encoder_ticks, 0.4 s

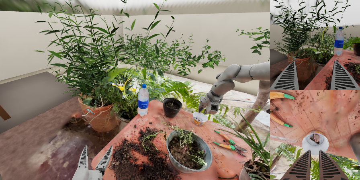R joints 53 -46 -142 -56 -35 39 20, 648 -479 105, 32 -13 -94, 34 94 -1, 26. L joints 112 1 3 -121 3 -23 3, 357 209 137, 99 0 -14, 0 -100 0, 119. Base. Camera 48 24 685, 84 0 -54, 0 -100 0
2651,1524,431,1406,1653,2490,2277,26,3326,2055,2085,675,2077,1781,2086,119,0,0,2048

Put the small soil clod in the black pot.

2674,1517,430,1395,1655,2502,2288,26,3326,2055,2085,675,2077,1781,2086,119,0,0,2048
